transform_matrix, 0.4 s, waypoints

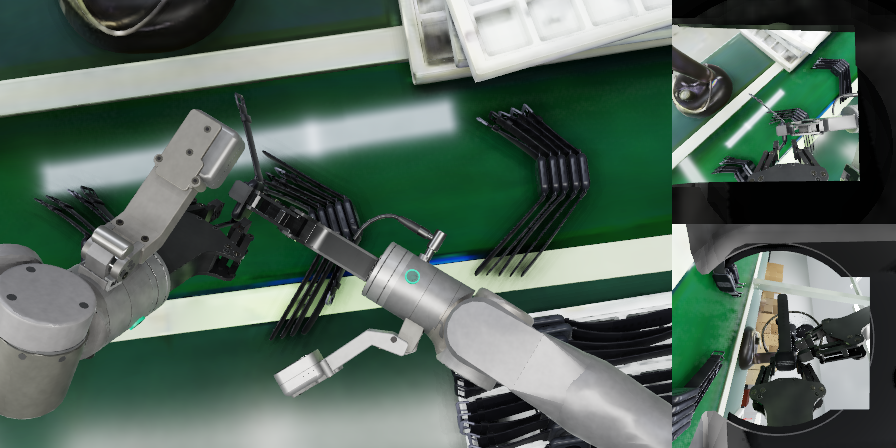R 500 76 166, 63 78 3, -15 8 99, 37. L 474 95 192, 45 -35 -82, -65 -76 -3, 24. Camera 301 -28 847, 23 4 -97, -12 -99 -7
right matrix: -0.765 -0.148 0.627 0.500 0.622 0.083 0.778 0.076 -0.168 0.985 0.029 0.166; gripper: 0.037
left matrix: 0.614 -0.650 0.448 0.474 -0.549 -0.759 -0.350 0.095 0.567 -0.031 -0.823 0.192; gripper: 0.024

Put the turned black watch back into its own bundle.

right matrix: -0.765 -0.147 0.627 0.500 0.622 0.084 0.779 0.076 -0.167 0.986 0.027 0.166; gripper: 0.027
left matrix: 0.616 -0.649 0.448 0.480 -0.551 -0.760 -0.343 0.093 0.563 -0.035 -0.826 0.181
